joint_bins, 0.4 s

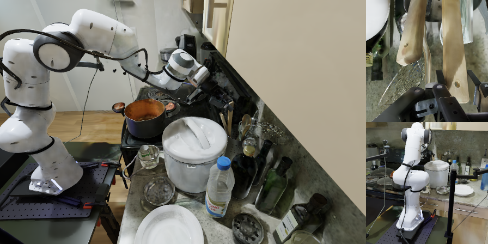R joints 10 24 9 -95 -79 131 105, 784 109 253, 70 -51 -50, 61 79 4, 27. Camera 556 -519 639, 2 80 -59, 100 -2 0

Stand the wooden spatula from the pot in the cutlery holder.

128 128 128 128 128 129 128 158
